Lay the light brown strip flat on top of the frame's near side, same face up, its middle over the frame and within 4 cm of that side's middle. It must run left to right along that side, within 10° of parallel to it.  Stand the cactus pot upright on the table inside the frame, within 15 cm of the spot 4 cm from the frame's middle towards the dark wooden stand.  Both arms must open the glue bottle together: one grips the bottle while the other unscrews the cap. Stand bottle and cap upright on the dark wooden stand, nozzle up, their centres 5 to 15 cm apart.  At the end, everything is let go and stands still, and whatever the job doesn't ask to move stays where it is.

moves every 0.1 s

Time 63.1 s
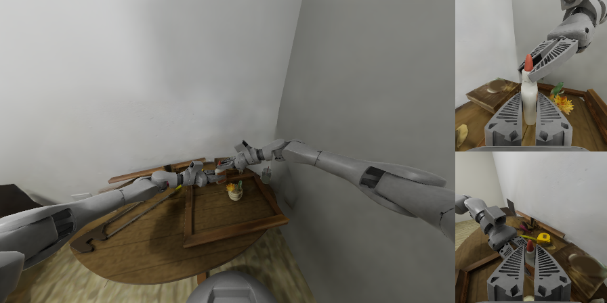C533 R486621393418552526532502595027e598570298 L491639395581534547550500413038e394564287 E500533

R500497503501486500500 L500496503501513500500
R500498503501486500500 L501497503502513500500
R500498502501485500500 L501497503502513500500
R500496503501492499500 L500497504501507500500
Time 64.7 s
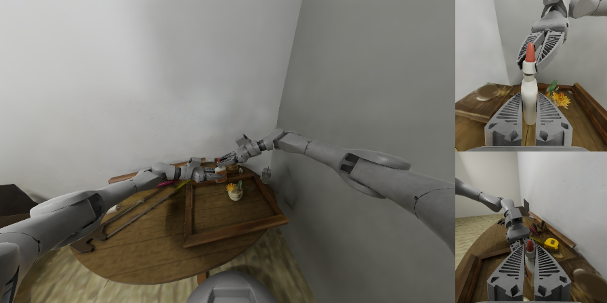C533 R485615393415551509511501599027e588566306 L491638396589534532533501406038e403564297 E500533

R502498503
R503497503
R503497503
R502498502
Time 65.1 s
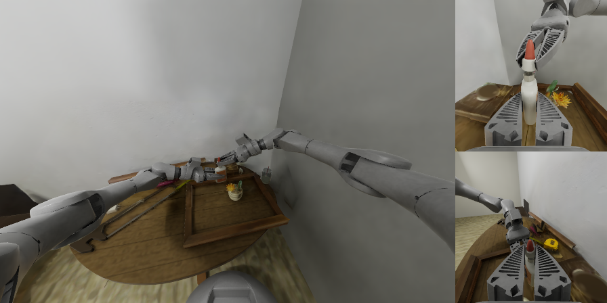C533 R486614394415551509511501599027e588566306 L491638396589534532533501406038e403564297 E500533

R502498502
R502499502
R503499502
R503500502
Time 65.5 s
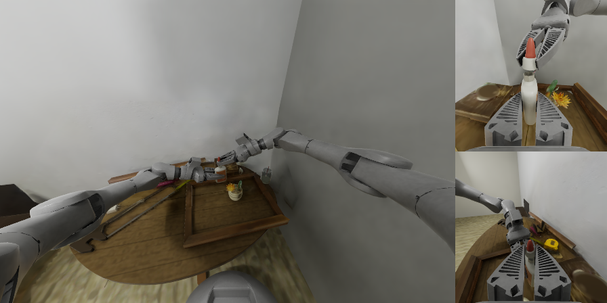C533 R485614393415551509511501599027e589566306 L491638396589534532533501406038e403564297 E500533

R503500503
R502500503
R502501502
hold
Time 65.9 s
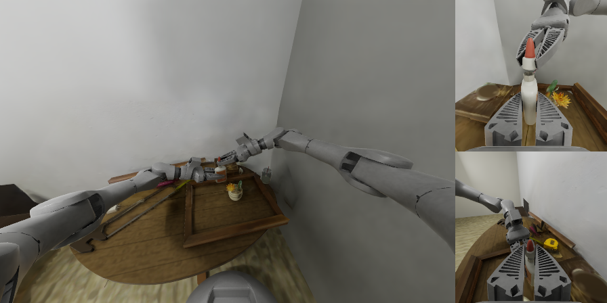C533 R486614394415551509511501599027e589566307 L491638396589534532533501406038e403564297 E500533

hold
R505500506 L499500505500499500500
R509500510500502500500 L499500511500497500500
R509500510500502500500 L499500514500495500500
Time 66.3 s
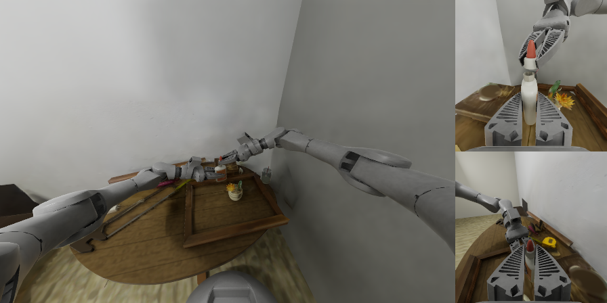C533 R489615396415552511514502599027e588565307 L491639399588534534536502407038e404564297 E500533

R509500510501502500500 L499500513500495500500
R509499510501502501500 L500499512500496500500
R510499510501502501500 L500499512499496500500
R509500509500502500500 L500499513499495500500
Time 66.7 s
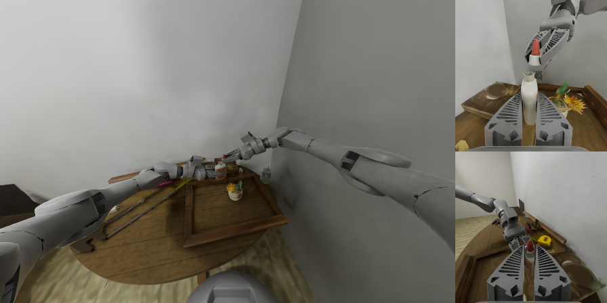C533 R493615401415552514517501598027e588565307 L491639404585534540542502409038e404565298 E500533

R507500507 L500498512500496499500
R506502509500502500500 L501498511500496499500
R505505510501503500500 L500498512500495499500
R505506511501504500500 L500498510499495499500
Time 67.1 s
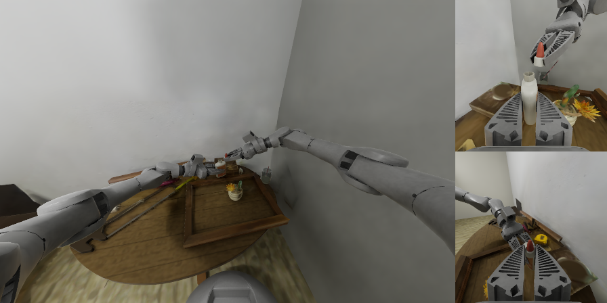C533 R496615405416552518521501598027e587565308 L491639409583534545547502412038e405565298 E500533

R505508510500504500500 L500500509499496499500
R506509510500504500500 L499500510499496499500
R505509510500504500500 L499499512499495500500
R505508510500503501500 L499499512500495500500
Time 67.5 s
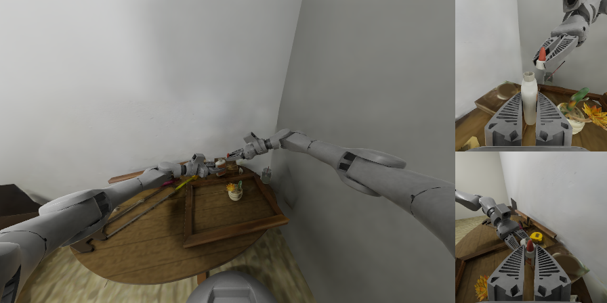C533 R499618410418552523527501596027e586566307 L490639413580534550553502415038e405565298 E500533

R504506509500503501500 L500498509500496499500
R502508508500503500500 L500499507499496499500
R502510509500504500500 L501500507499496499500
R502512509500504500500 L500499507500496499500
